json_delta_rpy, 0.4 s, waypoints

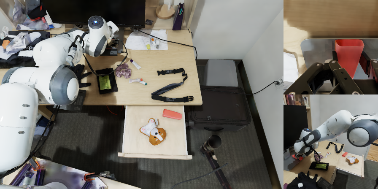R 846 70 30, 37 10 -92, -26 97 0, 41. Camera 136 -326 928, 43 11 -89, 25 -97 0

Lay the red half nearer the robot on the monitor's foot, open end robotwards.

{"arm": {"position": {"x": 1.0, "y": 0.3, "z": 0.7}, "rotation": {"roll": 0.1, "pitch": -0.1, "yaw": 0.0}, "grip": 0.09}}
